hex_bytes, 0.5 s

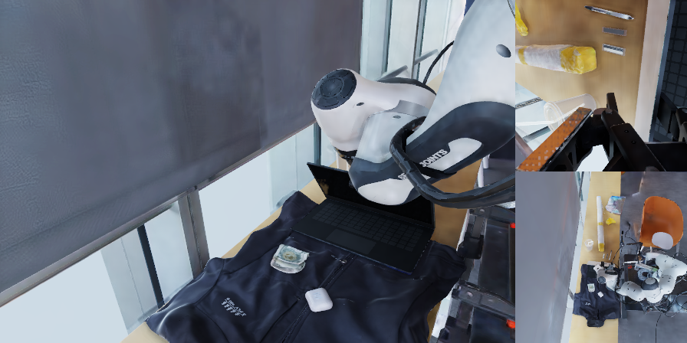R 238 334 696, 40 69 60, -42 72 -55, 41. Camera 514, -3 41 91, 100 7 0

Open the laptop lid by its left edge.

80055F9888017FE7FE895
